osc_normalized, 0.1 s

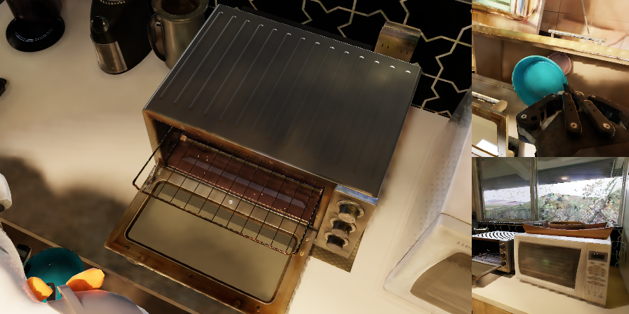R 483 -194 310, -24 -4 -97, 93 26 -25, 4. Camera 0 -143 1145, 28 -46 -84, -85 -52 0

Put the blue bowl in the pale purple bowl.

[0.002, 0.003, -0.093, 0.006, -0.003, 0.005, 1.00]
